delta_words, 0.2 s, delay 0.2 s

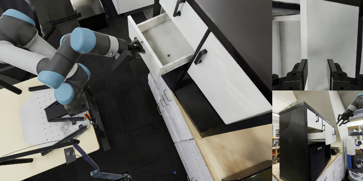R 11 666 409, 66 70 26, -62 71 -33, 24. Camera 1231, -1 94 33, 100 1 0

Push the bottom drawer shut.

R right 11 down 118 away 13 tipaway 4 ccw 3 tipright 3
